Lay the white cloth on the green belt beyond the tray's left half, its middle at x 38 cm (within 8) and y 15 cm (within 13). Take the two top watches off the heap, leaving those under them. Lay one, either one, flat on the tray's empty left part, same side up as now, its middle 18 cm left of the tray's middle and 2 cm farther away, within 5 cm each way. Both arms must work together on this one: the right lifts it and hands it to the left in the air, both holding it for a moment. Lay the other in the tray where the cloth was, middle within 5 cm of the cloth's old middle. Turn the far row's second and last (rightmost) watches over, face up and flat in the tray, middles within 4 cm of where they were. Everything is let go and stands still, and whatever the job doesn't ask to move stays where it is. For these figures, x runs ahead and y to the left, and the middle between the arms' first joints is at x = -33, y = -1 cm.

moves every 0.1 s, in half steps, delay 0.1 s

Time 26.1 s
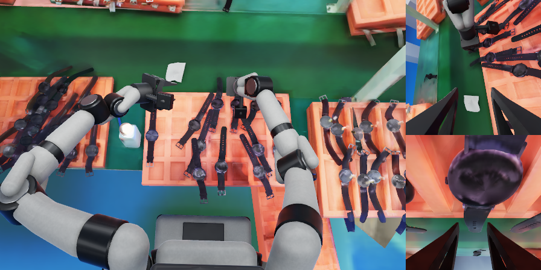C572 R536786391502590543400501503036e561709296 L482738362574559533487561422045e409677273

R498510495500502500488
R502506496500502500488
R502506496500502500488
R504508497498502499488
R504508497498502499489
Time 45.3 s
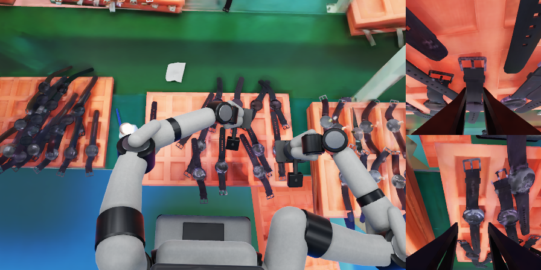C572 R570773321500599511400501497039e610706248 L532785359505594533401501515031e464694302

R499560493
R500552496 L500496500
R497536496 L502492501
R497522501 L497488501
R498518499 L498484499
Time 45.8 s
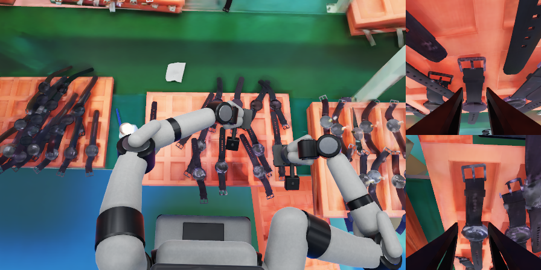C572 R571782322502599512400502497039e607715246 L532785358506594532401501515032e463694302

R497516496 L501474498
R500514496 L492472503
R499512497 L490470502
R499510497 L493470501
R499510497e500494504 L491468504499498502514
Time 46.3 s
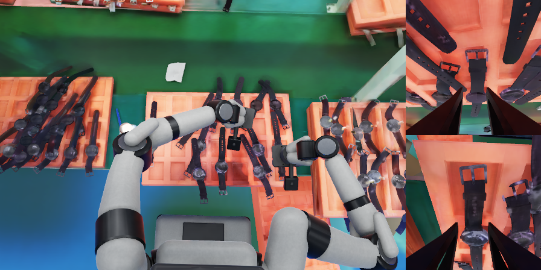C572 R571784321501599512400502497039e606716246 L533779357507594532401502516032e462691302

R499510497 L487468504498496504514
R503506499498500499494 L482464509496492503509
R505502503498500499494 L481462511496490500500
R506502501500502500488 L476460517494486499500
R508502502501502498488 L469460518491484500500
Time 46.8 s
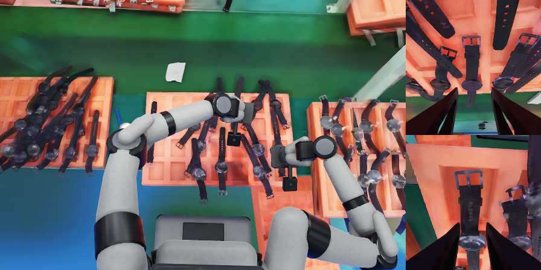C572 R570786321500599511400500496030e606716247 L530772359504596529400502509045e459686302

R504500500500500500488 L468460520490482502500
R503498499498502499488 L468460520492482503500
R504486502500500500489 L469460518491482500500
R503476504500500500490 L465460521491482500500
R501460503500500500490 L464460522490482502500
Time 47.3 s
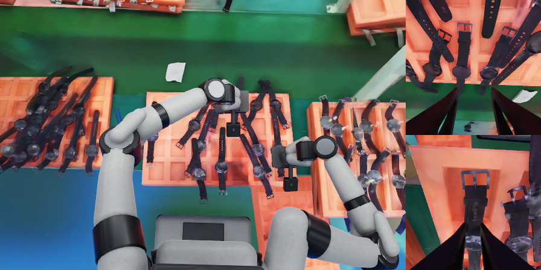C572 R571785320500600509400500496019e607713247 L524762362501598521400502495045e457682302

R502448505503502499494 L466460519490482502500
R500436504503500499494 L469458518491482500500
R504430504501500498494 L468458520493484501500
R506450505502500496504 L477474515495490502500
R505476507 L488488505
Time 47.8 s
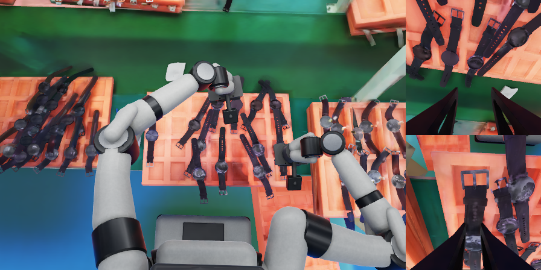C572 R571772320500600510400501497019e610704248 L518754367498599515402501482045e456679302

R499494502 L496496498
R497496501
R497496501
R497496501
R497498501
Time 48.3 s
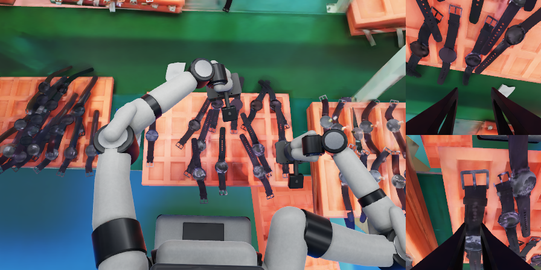C572 R571772320501600510400501497019e611702248 L517754366498599514402500481045e456678302

hold
hold
R483496503 L499500502
R466494505 L500504500
R438490512501496503500 L502506501
R427488517 L502508501
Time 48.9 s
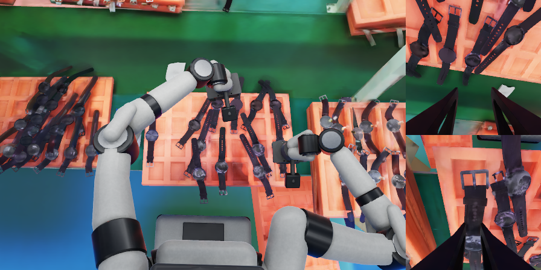C572 R566771321502600509400503496019e610704250 L517753366498599514402500481045e456678302

R432486520 L502508501
R436484521 L500510500
R431488517502498501500 L499512502
R428488515e480502539 L499512502
R428486518e480492544 L499512502
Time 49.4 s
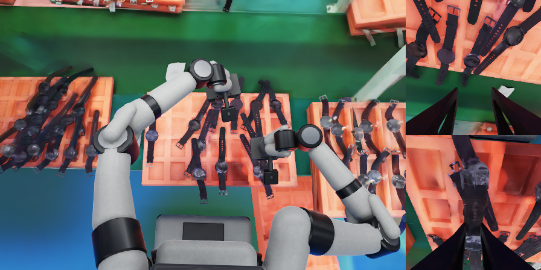C572 R547770322500600508400501494019e604710258 L516755367497599513402500481045e456679302

R436484526504498500500 L502512501
R436486526 L504512502
R432490520504498500500e471498544 L504514500
R428492518e471488548 L504514500
R439484523504496500500 L506512501
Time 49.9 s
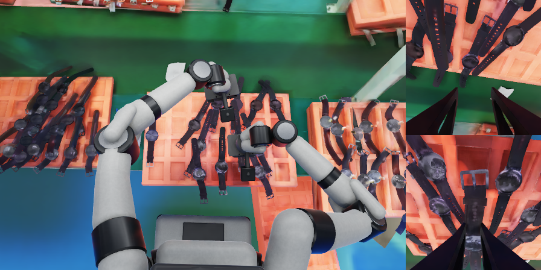C572 R530769324500600508400500493019e598711267 L516757367497599514402500481045e456680302

R450484524 L504514500
R458492517 L504518500
R472498506e489470526 L506514501
R488500505e501452521 L506522501
R506494514 L506528501
